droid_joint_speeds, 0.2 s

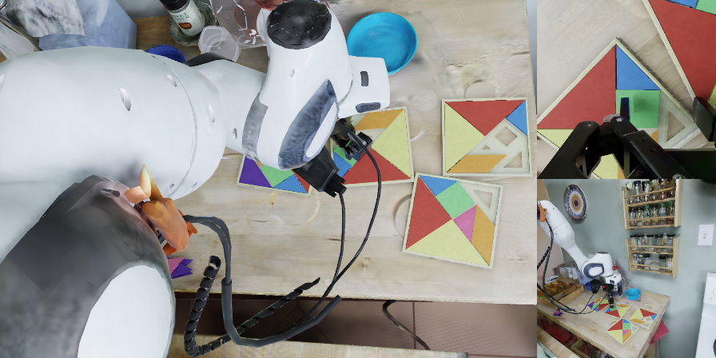R joints 19 14 -30 -142 16 154 15, 459 -102 27, 0 -1 -100, 64 77 -1, 60. Camera 144 -205 856, 28 24 -93, 7 -97 -23

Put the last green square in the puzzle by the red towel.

[0.23, -0.23, 0.03, -0.23, -0.27, 0.06, 0.35, 0.32]
